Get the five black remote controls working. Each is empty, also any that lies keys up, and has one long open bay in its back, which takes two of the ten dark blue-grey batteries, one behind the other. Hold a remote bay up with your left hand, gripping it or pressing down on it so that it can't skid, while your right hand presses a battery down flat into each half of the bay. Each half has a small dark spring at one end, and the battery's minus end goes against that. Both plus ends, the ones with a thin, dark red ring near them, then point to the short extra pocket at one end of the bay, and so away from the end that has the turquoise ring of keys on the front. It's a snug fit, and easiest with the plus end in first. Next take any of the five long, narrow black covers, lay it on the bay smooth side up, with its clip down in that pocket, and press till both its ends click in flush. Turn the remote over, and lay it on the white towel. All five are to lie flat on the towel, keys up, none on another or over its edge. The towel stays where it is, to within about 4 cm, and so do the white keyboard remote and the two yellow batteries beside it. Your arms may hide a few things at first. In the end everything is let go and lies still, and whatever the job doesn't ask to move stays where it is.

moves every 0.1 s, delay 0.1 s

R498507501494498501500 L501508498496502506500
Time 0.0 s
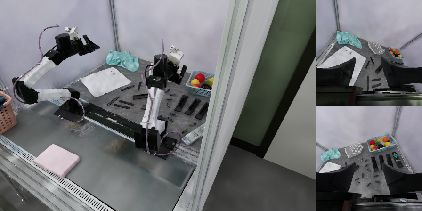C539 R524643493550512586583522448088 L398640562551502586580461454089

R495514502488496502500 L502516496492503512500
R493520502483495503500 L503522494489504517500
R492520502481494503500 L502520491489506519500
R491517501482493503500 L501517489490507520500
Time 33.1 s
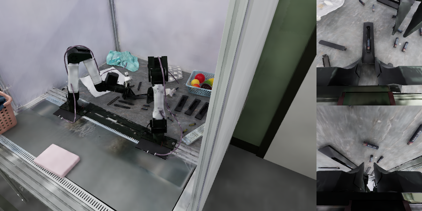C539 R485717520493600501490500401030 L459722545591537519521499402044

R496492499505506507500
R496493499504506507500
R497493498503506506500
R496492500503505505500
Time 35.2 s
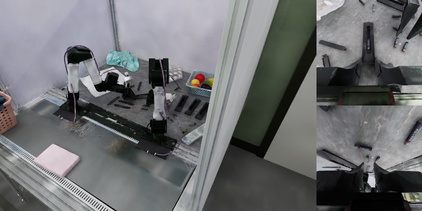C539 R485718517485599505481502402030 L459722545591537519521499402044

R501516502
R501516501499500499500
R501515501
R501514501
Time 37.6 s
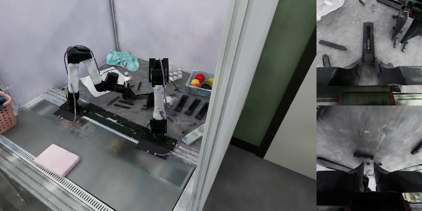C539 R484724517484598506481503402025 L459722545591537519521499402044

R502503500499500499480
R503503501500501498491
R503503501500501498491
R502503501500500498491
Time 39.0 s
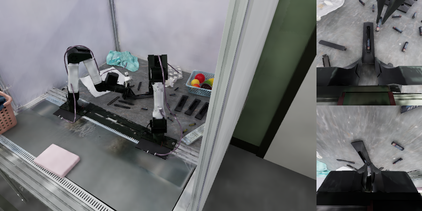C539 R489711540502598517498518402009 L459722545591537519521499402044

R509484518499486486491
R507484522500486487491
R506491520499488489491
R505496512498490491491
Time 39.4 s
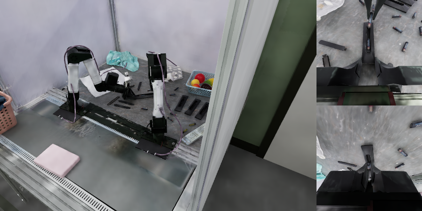C539 R491710547512598516510515402009 L459722545591537519521499402044

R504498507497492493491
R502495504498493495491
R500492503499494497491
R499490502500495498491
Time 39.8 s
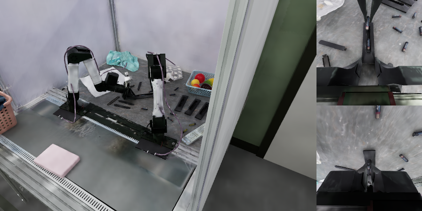C539 R493715549517598511515509402009 L459722545591537519521499402044

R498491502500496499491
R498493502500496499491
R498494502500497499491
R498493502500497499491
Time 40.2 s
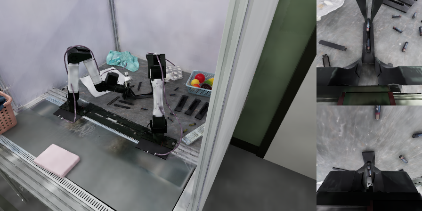C539 R493717548517598509516506402009 L459722545591537519521499402044

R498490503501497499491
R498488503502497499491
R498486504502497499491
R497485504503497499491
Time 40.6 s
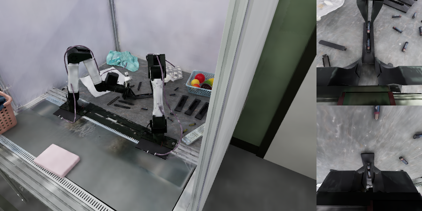C539 R493719548517598507517504401009 L459722545591537519521499402044

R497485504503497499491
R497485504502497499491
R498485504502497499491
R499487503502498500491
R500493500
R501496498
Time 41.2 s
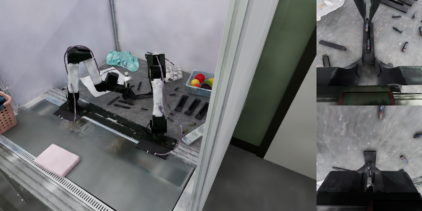C539 R493716550518598509519506402009 L459722545591537519521499402044

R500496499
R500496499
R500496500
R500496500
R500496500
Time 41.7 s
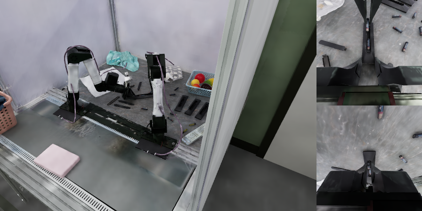C539 R493716549518598509519505402009 L459722545591537519521499402044

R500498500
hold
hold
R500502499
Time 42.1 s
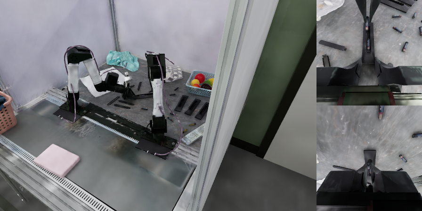C539 R493715549518598510519506402009 L459722545591537519521499402044

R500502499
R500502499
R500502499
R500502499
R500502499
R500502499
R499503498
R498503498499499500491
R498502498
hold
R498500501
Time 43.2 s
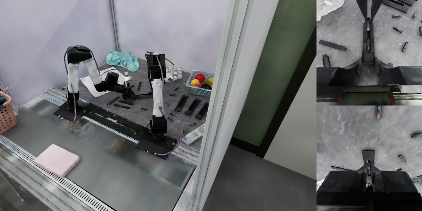C539 R493715548518598509520505402009 L459722545591537519521499402044

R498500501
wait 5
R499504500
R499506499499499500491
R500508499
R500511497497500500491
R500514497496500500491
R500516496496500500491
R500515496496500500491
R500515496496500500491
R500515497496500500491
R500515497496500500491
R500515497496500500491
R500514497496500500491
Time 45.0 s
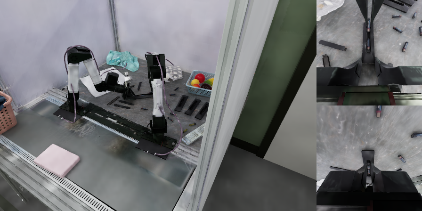C539 R493716548518598508520504402009 L459722545591537519521499402044

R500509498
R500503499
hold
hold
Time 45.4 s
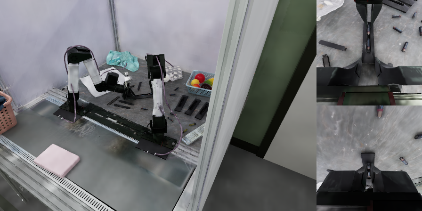C539 R492719548518598506520502402009 L459722545591537519521499402044

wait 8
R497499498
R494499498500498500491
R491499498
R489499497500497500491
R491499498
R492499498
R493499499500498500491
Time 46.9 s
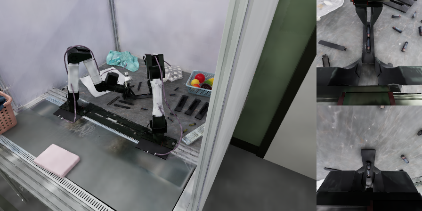C539 R490719547518598506523502403009 L459722545591537519521499402044

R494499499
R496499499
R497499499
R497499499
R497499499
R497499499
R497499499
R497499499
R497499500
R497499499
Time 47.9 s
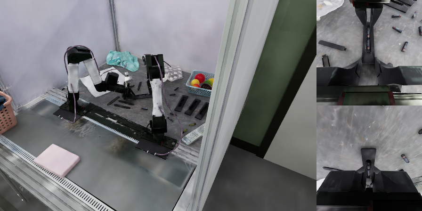C539 R489720547518598506524502403009 L459722545591537519521499402044

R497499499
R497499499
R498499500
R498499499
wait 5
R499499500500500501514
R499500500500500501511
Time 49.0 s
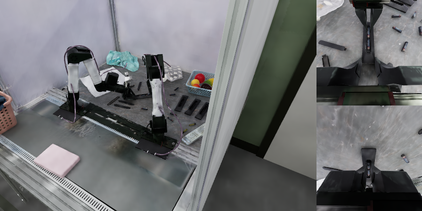C539 R489720547519598506524502403009 L459722545591537519521499402044

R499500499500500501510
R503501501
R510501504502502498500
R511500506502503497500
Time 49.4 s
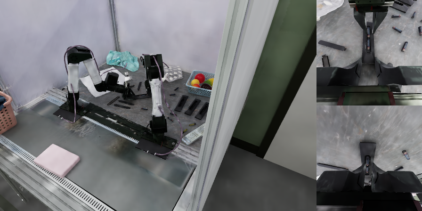C539 R485719546515599505527500404019 L459722545591537519521499402044

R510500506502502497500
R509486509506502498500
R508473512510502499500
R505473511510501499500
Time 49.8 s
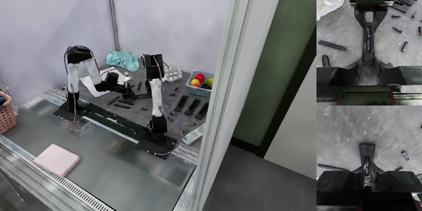C539 R486719546516599505526500403019 L459722545591537519521499402044

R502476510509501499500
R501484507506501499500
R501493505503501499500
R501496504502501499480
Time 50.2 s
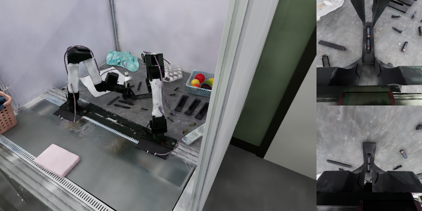C539 R487714547516598510525506403019 L459722545591537519521499402044

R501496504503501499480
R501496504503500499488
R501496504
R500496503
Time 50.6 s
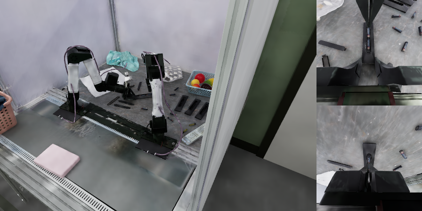C539 R487714547517598510525506403000 L459722545591537519521499402044

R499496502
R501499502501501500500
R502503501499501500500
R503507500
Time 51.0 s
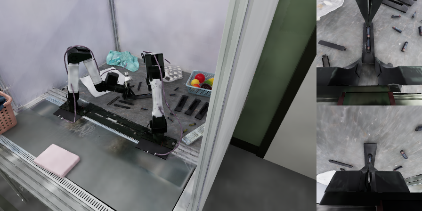C539 R488713548517598512525507404000 L459722545591537519521499402044

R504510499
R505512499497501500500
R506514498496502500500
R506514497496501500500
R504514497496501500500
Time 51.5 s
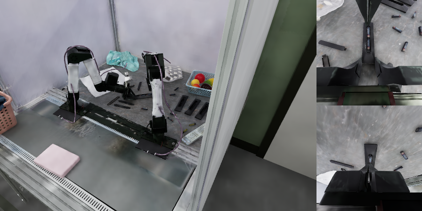C539 R488713548517598512525508403000 L459722545591537519521499402044

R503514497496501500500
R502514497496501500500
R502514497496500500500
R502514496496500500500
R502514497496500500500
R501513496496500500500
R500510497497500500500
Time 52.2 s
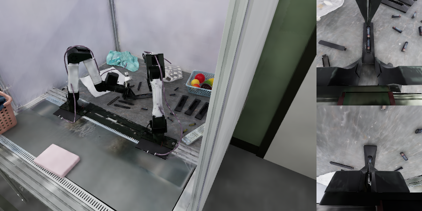C539 R489715548518598511524507403000 L459722545591537519521499402044

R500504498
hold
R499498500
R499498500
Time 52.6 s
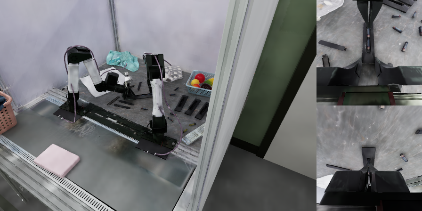C539 R489717547518598509524504403000 L459722545591537519521499402044

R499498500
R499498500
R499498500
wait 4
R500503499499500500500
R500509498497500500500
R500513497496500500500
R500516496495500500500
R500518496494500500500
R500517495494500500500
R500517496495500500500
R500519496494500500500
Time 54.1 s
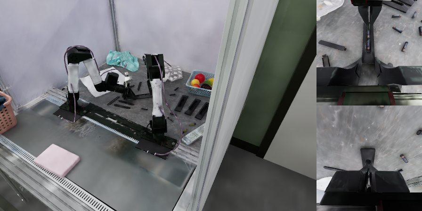C539 R489719547518598507524502403000 L459722545591537519521499402044

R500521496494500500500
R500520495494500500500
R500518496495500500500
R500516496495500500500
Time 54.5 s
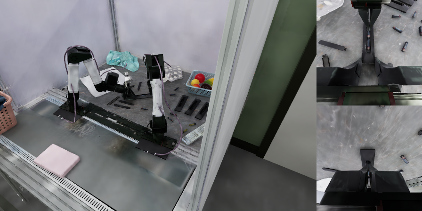C539 R490720547518598506524501403000 L459722545591537519521499402044

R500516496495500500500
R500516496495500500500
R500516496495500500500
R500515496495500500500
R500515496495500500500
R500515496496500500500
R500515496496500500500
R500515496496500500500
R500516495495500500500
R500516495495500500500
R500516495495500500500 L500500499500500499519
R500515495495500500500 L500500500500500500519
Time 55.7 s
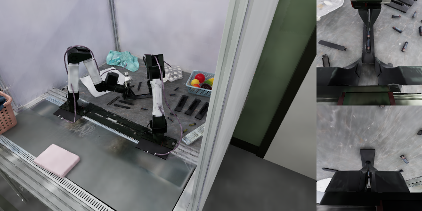C539 R490720547518598505524501403000 L459722545591537519521499402044

R500516495495500500500 L500500500500500500518
R500516495495500500500 L500500498
R500515495495500500500 L501500497
R500515495495500500500 L501500497
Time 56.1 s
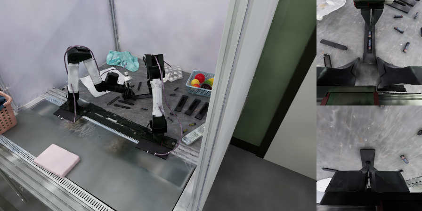C539 R490720547518598505524501403000 L459722546590537521523499403061

R500516495495500500500 L501500497
R499507498498500500500 L500491498501502497500
R499499500500500500500 L500482498502502495500
R500492500502500501500 L499473498503502493500
R500485501504500501500 L499465497504502490500
R502479496505499501500 L501460496505504493500
R505473490506498501500 L505457495506507496500
R508468485506497501500 L507457494506510503500
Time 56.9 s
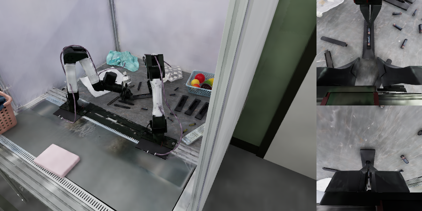C539 R490720546518598506524502403000 L455720544589540520522499403061

R510465484506497501500 L507461493506512508500
R511468481506496501500 L509466492505514512500
R511473476504495501500 L505472489505515515500
R512478472502495501540 L501479485504516517500
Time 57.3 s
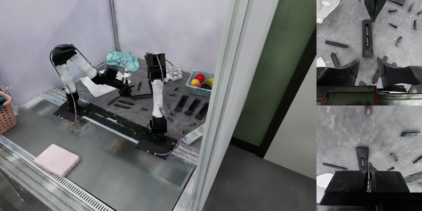C539 R493714540518598508526503403000 L454714543585551514514504401061

R513479473502494501540 L499481483504516517500
R513480472502494500540 L500481484504516517477
R513481471502494500533 L502480485504516516477
R512482471502494500529 L503482487504516515483
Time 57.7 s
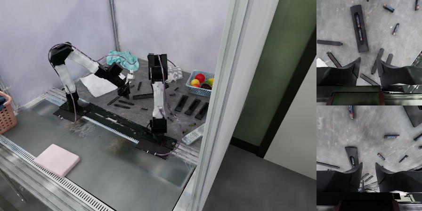C539 R497710530517598507529502404046 L451713538571570504500506400047

R513483471502494500517 L502489488503515516500
R513486471502494501500 L500497488503515518500
R514487470502494501500 L500498488503515519500
R512488472502494501500 L502496490503514516500
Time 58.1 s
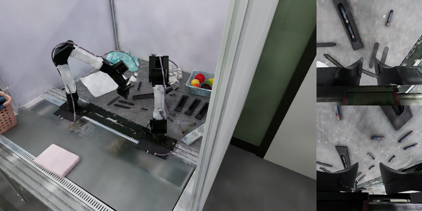C539 R502708520517598507533501406069 L449714534554584495485504401039

R510489477502494500500 L504494493504512513500
R508490482502494500500 L505493496504510510500
R505492488502495500500 L508491499504507504500
R504494489501496500500 L511490500503506502500
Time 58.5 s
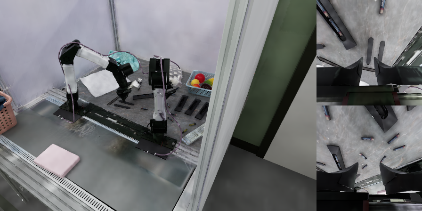C539 R505706513517598507536501407069 L446716531535593491474500403039

R503493490502497501500 L513489500503506500500
R503493490502497501500 L516488500503506499500
R504492490502498501500 L517489499503506499500
R503492491502498500500 L516490499503506499500
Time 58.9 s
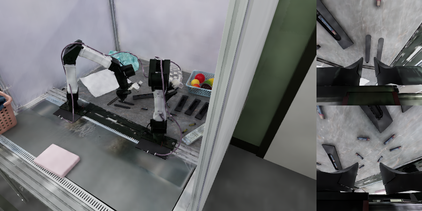C539 R506706510516598507538500408069 L444716530527596490471498404039

R503493491502498500500 L516490500503505499500
R502494491 L517490500503505498500
R502494493 L517489501502504496500
R501494496 L519489502502503494500
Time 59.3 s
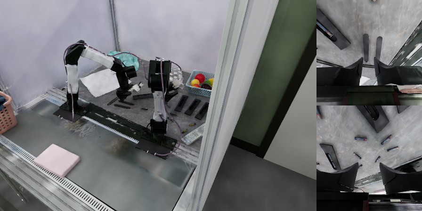C539 R508706507516598507539500408069 L444717529520597489467496406039

R500494498 L519488502502502493500
R500494498 L520488503502502492500
R500494498 L521488503502502492500
R500495498 L520490502502502492500
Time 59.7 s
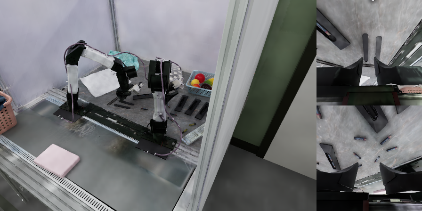C539 R508705507516598508540501408069 L444716529519598489466496406039

R500497499 L515493501502501494500
L509497501501501496500
L505498501
L504498502
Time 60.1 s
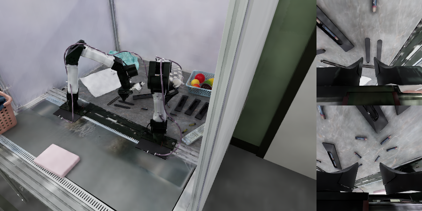C539 R508704507516598510540503408069 L447715529523597490465499406039

L502499501
hold
hold
hold
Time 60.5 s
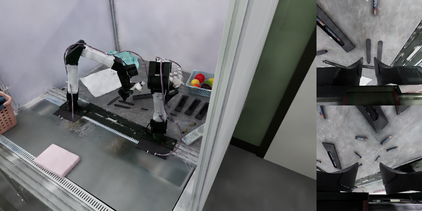C539 R508704507516598510540503408069 L449714530525596491464500407039

hold
L499508500
L500514499
L500519499
L496522498
L492525497499499504500
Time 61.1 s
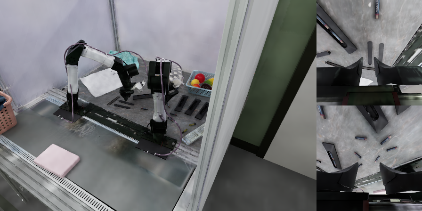C539 R508704507516598510540503408069 L451715530528595491465502407039

L490524497499499504500
L491522497499499504500
L491520497499499504500
L491520497499499504500
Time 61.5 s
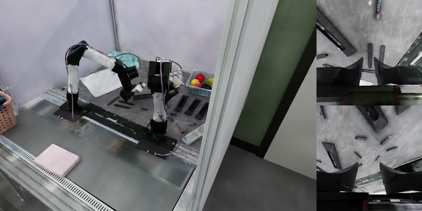C539 R508704507516598510540503408069 L451718530528596491465502407039

L490521497499499504500
L489520497499499504500
L489517497499499504500
L490514497499499504500
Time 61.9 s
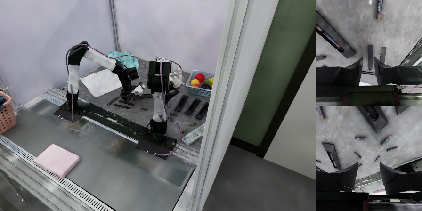C539 R508704507516598510540502408069 L451721530529595491465502407039

L490513497499499504500
L489513497499499505500
L489513496499499505500
L489512496499499505500
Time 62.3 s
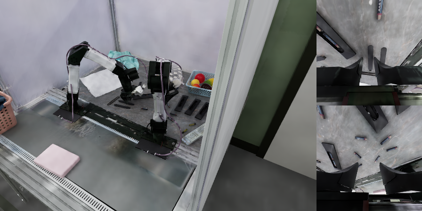C539 R508704507516598510540502408069 L451722530528596491465502407039

L492507497499499503500
L495504498
L495504498
L495504498
L495504498
L495504498
L495504498
L495504498
L495504498
L495504498
L495504498
L495504498499500502461
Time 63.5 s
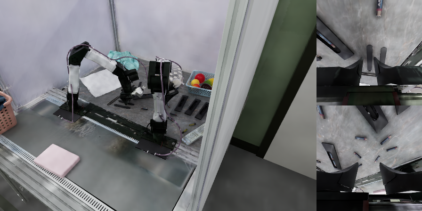C539 R508704507516598510540502408069 L450723530527596491465501406039

L495504498499500502461
L495504499500500502475
L496503499500500502485
L496504499500500502485
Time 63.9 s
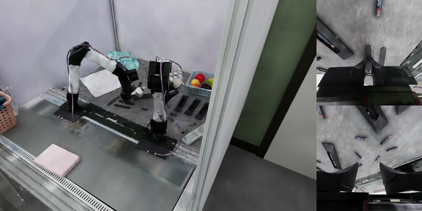C539 R508704507516598510540502408069 L450723529526596491465500406016

L496504499500500502485
L501488501501500496490
L506472503502500491490
L516463513502493490490
L527455523502486490490
L536454532501481491490
L540456538500477492490
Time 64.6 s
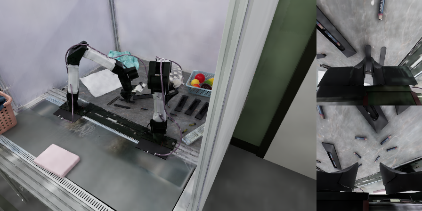C539 R508704507516598510540502408069 L453718531532595493470503405016

L529470532499480496490
L522484530497479500490
L521489530497479501490
L521487527498482500490
